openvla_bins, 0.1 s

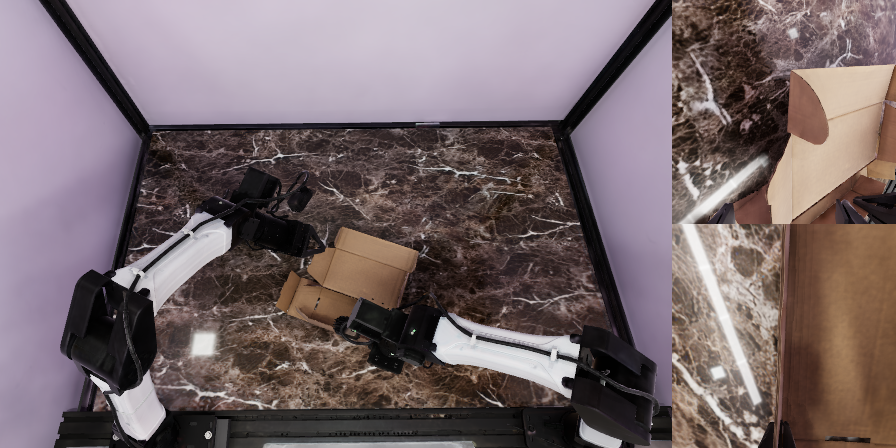R 90 253 845, -18 36 92, 34 -85 40, 3. L -54 47 861, 67 29 69, 70 6 -71, 53. Camera 908, -1 -42 -91

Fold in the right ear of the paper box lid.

128 128 128 128 128 128 5 132 131 132 129 127 128 142
